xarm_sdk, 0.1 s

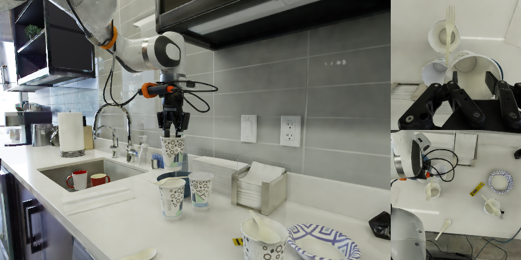R 606 137 240, -3 0 -100, -4 100 1, 52. Camera 106 -423 345, 74 67 -10, 67 -74 -1
arm.set_servo_cartesian([606.2, 136.8, 239.8, 179.7, -1.5, -177.8])
arm.set_gripper_position(500)

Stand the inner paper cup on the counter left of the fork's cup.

arm.set_servo_cartesian([571.5, 170.4, 232.5, 179.7, -0.2, -179.7])
arm.set_gripper_position(498)
